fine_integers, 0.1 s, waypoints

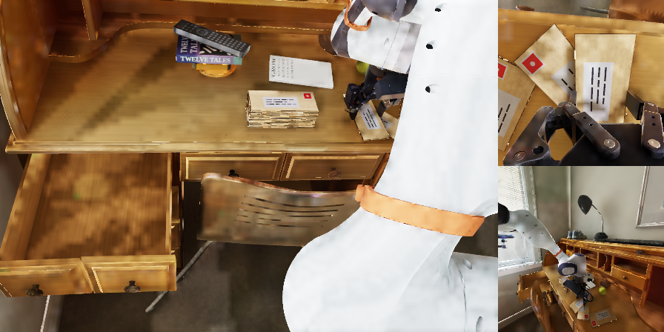R 557 -376 14, 3 -4 -100, 13 99 -4, 69. Camera -70 233 713, 58 -29 -76, -32 -94 11
55670,-37564,1399,2052,31003,-604,6902

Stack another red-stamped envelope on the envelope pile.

55786,-36337,6771,2027,31065,-686,4004
